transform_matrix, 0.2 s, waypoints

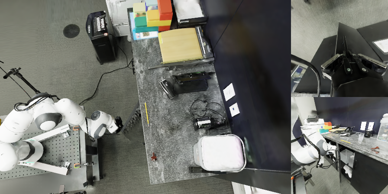R 603 136 -148, 39 -11 -92, 25 97 -2, 13. Camera 768 -132 1427, 3 30 -95, 100 -10 0
matrix: -0.889 0.245 0.387 0.603 0.217 0.969 -0.115 0.136 -0.403 -0.018 -0.915 -0.148; gripper: 0.013

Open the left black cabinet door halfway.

matrix: -0.890 0.256 0.378 0.585 0.235 0.967 -0.103 0.153 -0.392 -0.003 -0.920 -0.147; gripper: 0.000
